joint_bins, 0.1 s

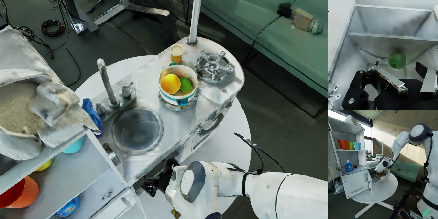R joints -4 20 15 -121 -131 164 130, 648 148 251, 77 0 -64, -4 100 -5, 89. Camera 442 263 1177, 35 -29 -89, -64 -77 0

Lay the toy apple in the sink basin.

126 134 131 133 121 123 133 255
